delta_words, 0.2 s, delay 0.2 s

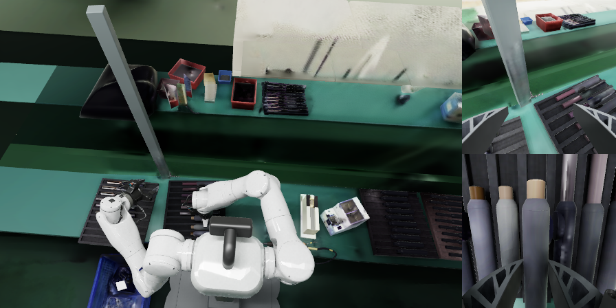R -87 1358 437, 0 100 0, -1 0 100, 26. L -370 1188 547, 37 57 74, 90 -1 -44, 90. Camera 1423, 2 85 52, 100 -2 0

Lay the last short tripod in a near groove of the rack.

R right 1 down 22 tipaway 0 close 25 L open 1
